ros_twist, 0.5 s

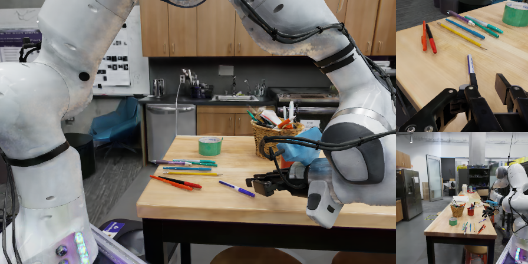R 368 -244 41, 17 93 -33, 98 -18 2, 26. Camera -199 -513 337, 76 60 -27, 62 -79 -1

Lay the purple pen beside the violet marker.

twist: {linear: {x: 0.008, y: 0.131, z: 0.020}, angular: {x: -0.51, y: -0.07, z: 0.24}}
gripper: {position: 0.026}
